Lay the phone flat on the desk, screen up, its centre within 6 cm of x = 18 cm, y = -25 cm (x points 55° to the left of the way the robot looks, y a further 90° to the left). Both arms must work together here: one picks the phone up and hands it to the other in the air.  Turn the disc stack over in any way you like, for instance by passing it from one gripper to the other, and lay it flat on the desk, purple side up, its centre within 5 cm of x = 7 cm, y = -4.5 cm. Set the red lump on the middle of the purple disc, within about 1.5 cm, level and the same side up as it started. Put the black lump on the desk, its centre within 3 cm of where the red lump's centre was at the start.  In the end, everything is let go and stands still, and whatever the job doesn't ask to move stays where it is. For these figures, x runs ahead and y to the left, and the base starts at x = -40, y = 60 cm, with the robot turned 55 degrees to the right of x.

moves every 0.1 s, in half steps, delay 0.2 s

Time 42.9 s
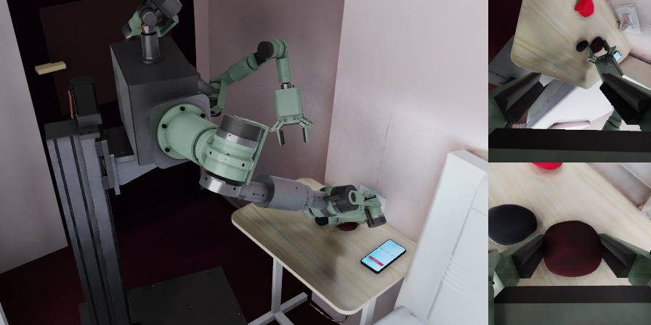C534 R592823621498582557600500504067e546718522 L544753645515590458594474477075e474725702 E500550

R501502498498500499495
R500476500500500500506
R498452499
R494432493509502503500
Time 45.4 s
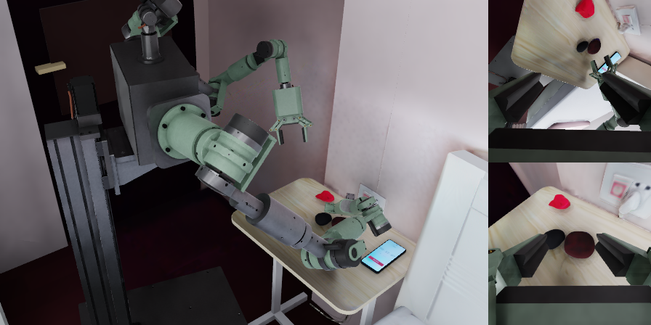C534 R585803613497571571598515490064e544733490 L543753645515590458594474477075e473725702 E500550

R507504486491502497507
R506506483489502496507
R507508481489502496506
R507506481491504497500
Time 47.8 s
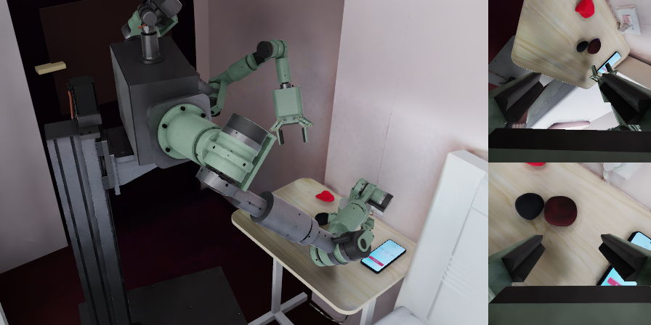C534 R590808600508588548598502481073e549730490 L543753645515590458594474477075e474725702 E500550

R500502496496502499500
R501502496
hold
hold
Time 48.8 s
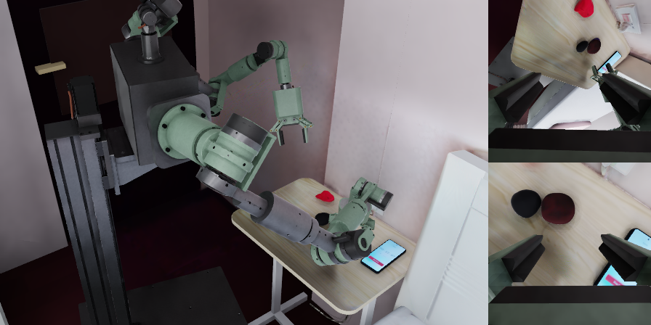C534 R591809598509588546598501479073e550729490 L544755645516590459593473475075e474725702 E500550

L553612473538542472500e504504478
L555624473544552467500e503506475
L553626473549564465500e502506473
L545620470552572464500e502506471
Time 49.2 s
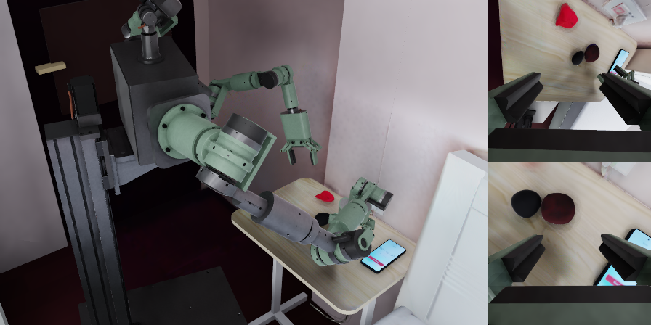C534 R591809599509588546598501479073e550729490 L555776640524594476576467444075e474725698 E500550

L537606463551574466500e500508470
L526592458547572471500e500508470
L516572457539566474500e498508476
L507552464530552481500e498506482
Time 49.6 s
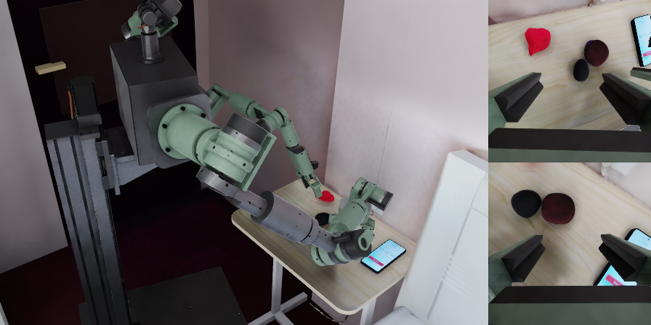C534 R591809598509588546598501479073e550729490 L564800633540591494527482405075e474727693 E500550

L502532477519530490500e500504489
L501512492506512496500e500502496
hold
hold
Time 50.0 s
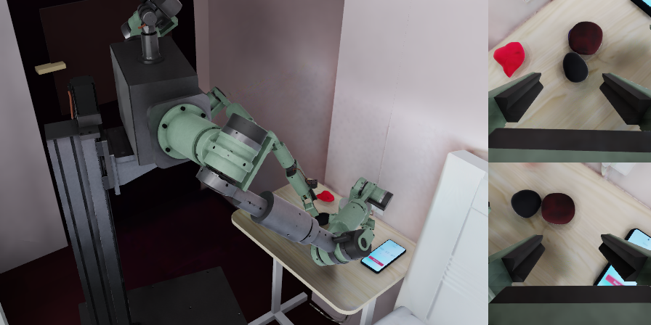C534 R591809598509588546598501479073e550729490 L565810627549587497494500400075e474728689 E500550

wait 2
L503502497500492500500
L508506496502486501500
L512510492502478501500
L515514493500470500500
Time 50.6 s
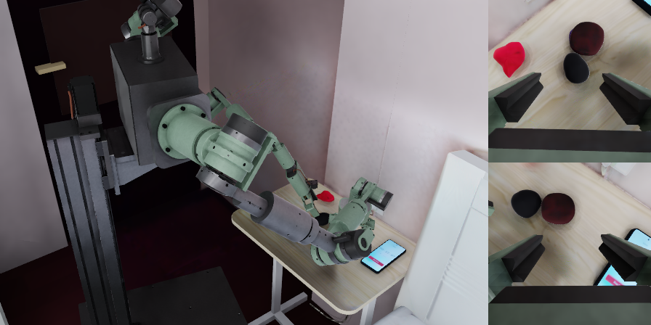C534 R591809599509588546598501479073e550729490 L566811627549587499497500400075e474728687 E500550

L517514489500468500500
L517514489500468500500
L516516491500480500500
L516520497500490500500e522484474
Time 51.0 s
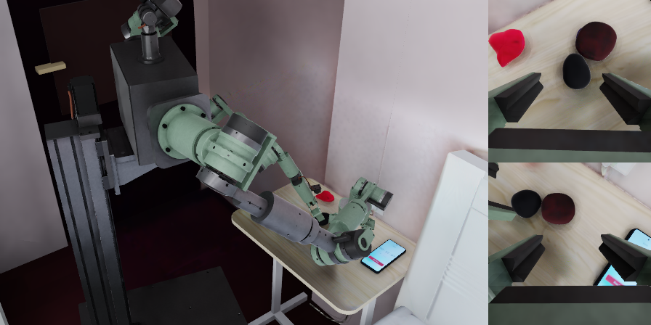C534 R591809599509588546598501479073e550729490 L568814626548587510520500402075e476729676 E500550

L515520499500492500500e523482483
L516520502
L515522501
L512520502
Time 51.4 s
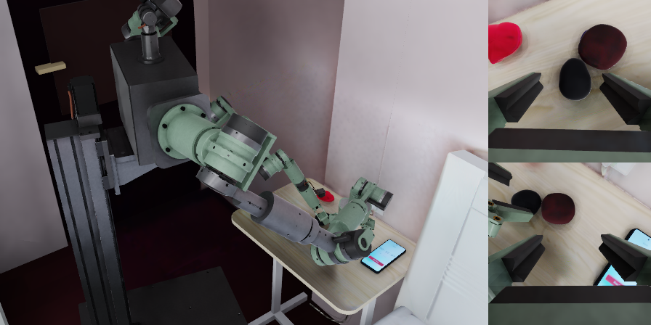C534 R591809599509588546598501479073e550729490 L572818626547587515529501404075e480727669 E500550

L506510500500500500495
L501502498500500500495e507494503
L499500497500500500495e507494505
L500500500500500500492
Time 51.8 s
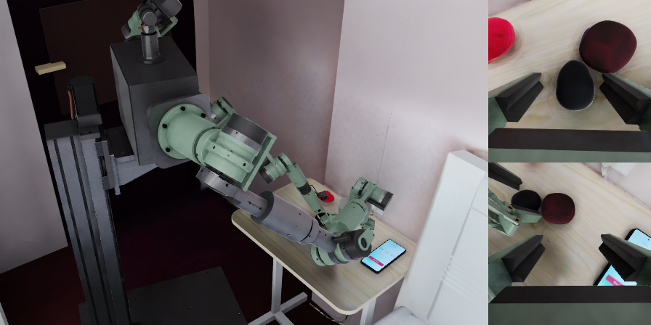C534 R591809599509588546598501479073e550729490 L574821626547587515529501404073e481726666 E500550

L502500501500500500492
L500500500500500500492
L500500500500500500492
L499500502500500500492
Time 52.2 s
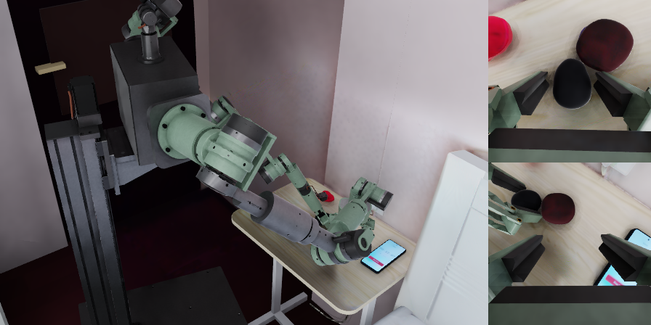C534 R591809599509588546598501479073e550729490 L574821626547587515529501404061e481725666 E500550

L500500500500500500492
L501500503500500500492
L500500500500500500492
L500500500500500500492
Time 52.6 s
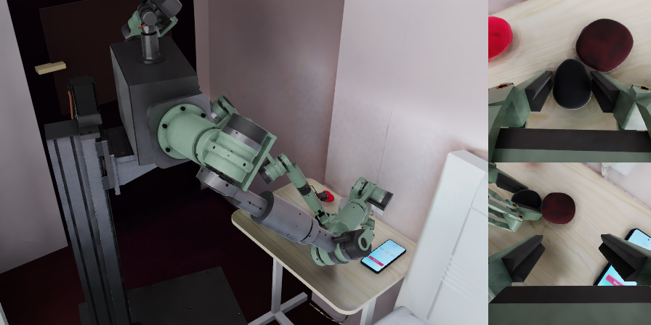C534 R591809599509588546598501479073e550729490 L574821626547587515529501404051e481725666 E500550

L500500500500500500492
L500500500500500500492
L500500500500500500492
L500500500500500500495
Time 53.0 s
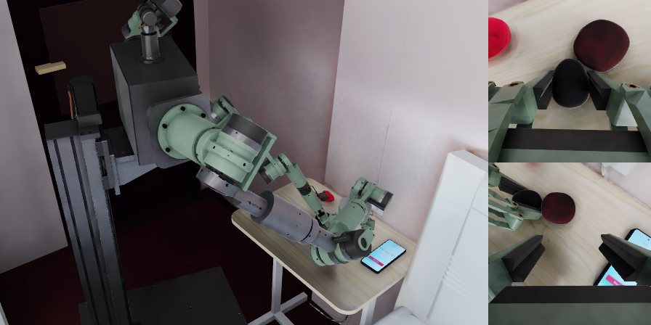C534 R591809599509588546598501479073e550729490 L574821625547587514528500404042e481725666 E500550

L500500500500500500495
L500472500500500500506
L500444500
L502434501
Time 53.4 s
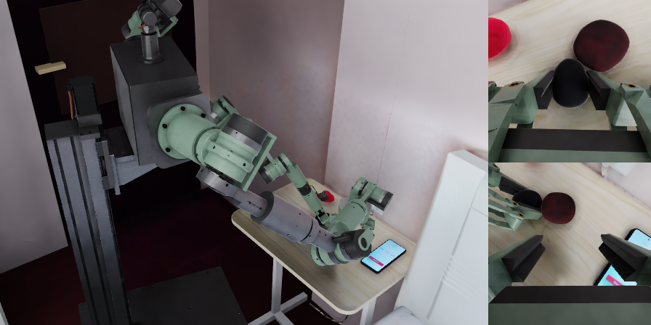C534 R591809599509588546598501479073e550729490 L574820626547587515529501404041e482725667 E500550

L501434503
L502462501e516484521
L502490501e511490511
hold
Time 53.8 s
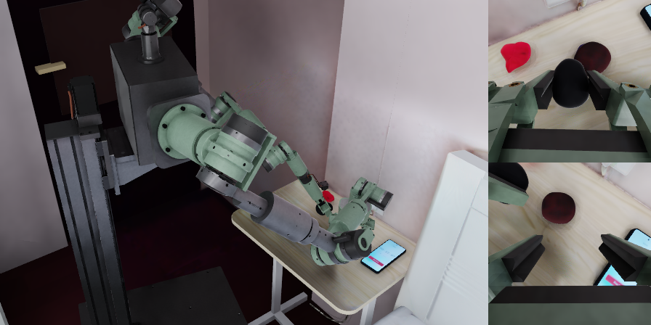C534 R591809599509588546598501479073e550729490 L574808625547587515529501404041e484723672 E500550

hold
hold
L474514514e478518519
L417542546e427552558
L370556574e384572583
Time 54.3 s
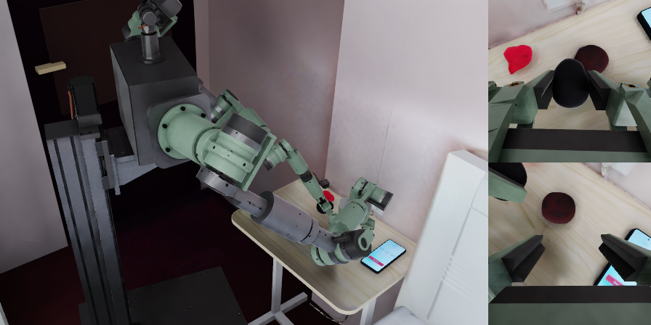C534 R591809598509588546598501479073e550729490 L574807626548587515528500404041e483723674 E500550

L387544569e396556568
L447520534e450524531
L490504509
hold
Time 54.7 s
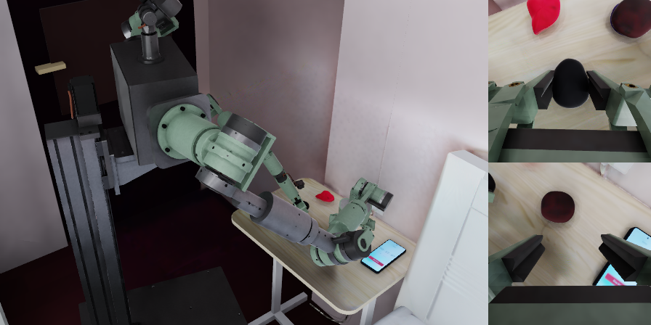C534 R591809598509588546598501479073e549729490 L553817638547587515529501404041e467733686 E500550

hold
hold
L500512500
L501524498
L499522497
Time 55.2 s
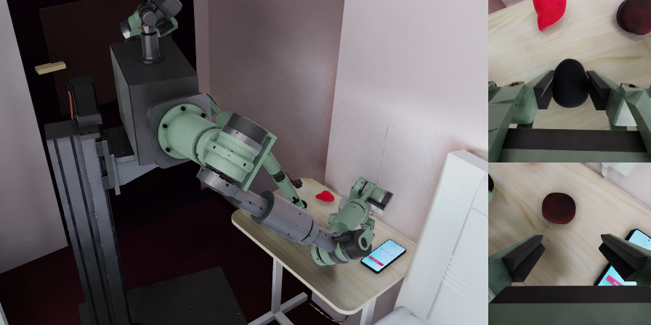C534 R590809599509588546598501479073e550729490 L553817639547587515529501404041e465734687 E500550

L499514497
L500512500
L500506500500500500522
L500502500500500500522
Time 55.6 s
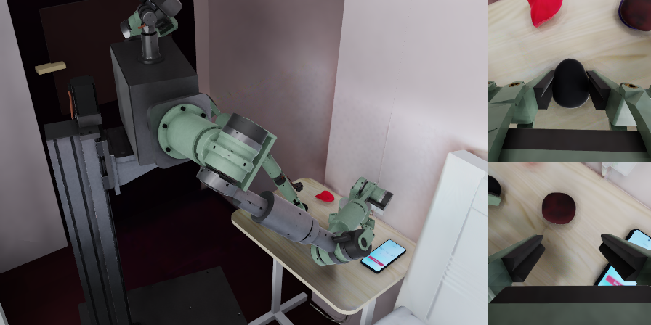C534 R590809599509588546598501479073e550729490 L553820638547587515529501404041e465734686 E500550

L500500500500500500517
hold
hold
hold
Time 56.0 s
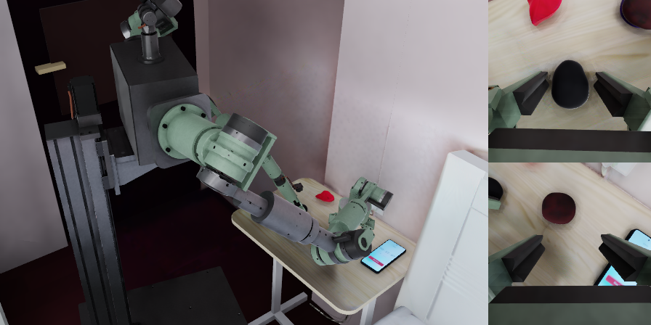C534 R590809599509588546598501479073e550729490 L553821638547587515529501404062e465734685 E500550

hold
L485472494
L471442491
L471430491
L475428497
L488458498
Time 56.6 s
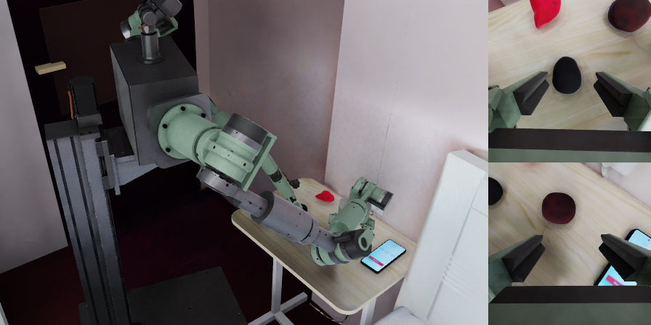C534 R590809599509588546598501479073e550729490 L549813636547587514529500404062e464734686 E500550

L497490501
hold
hold
hold
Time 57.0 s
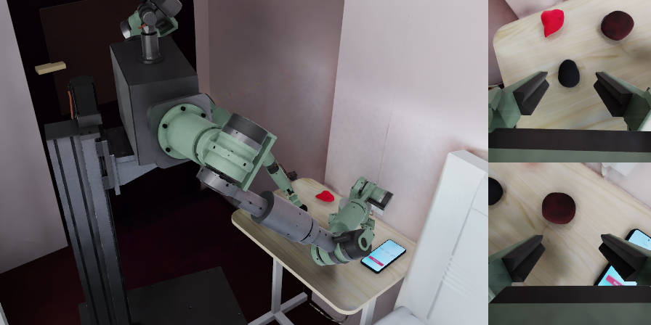C534 R590809599509588546598501479073e549729491 L547806635548587515528500404062e464734688 E500550

R498508510e498500510
R494530534e490500537
R487554557e481498563
R480564565e474496576
R477558556e472496569
R482538536e479496545
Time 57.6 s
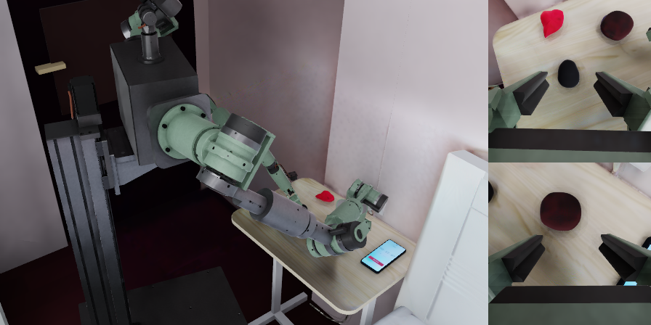C534 R589817606509588546598501479073e547729498 L547806635548587514528501404062e464734688 E500550

R492514516e491498518
R499502504
hold
hold
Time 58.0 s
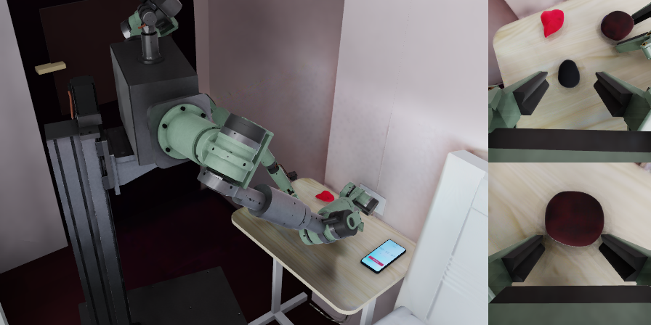C534 R586823613509588546598501480073e544729507 L547806635548587515528501404062e464734688 E500550

hold
R500502500
R500504500
R500504500
R500506500
R500506500
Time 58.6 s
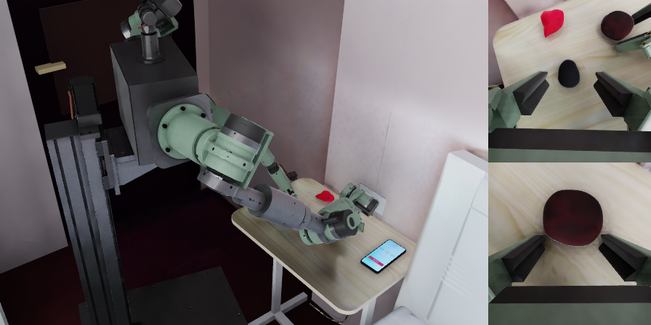C534 R586824612509588546598501479073e544728508 L547806635548587515528501404062e464734688 E500550

R500506500
hold
R501504498
R501504498
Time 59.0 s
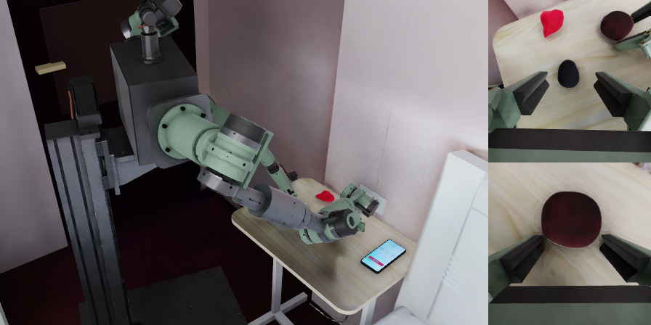C534 R587824613509588547598501479075e544728508 L547806635548587514528501404062e465734688 E500550

R500506500
R500500500
R500500500
hold
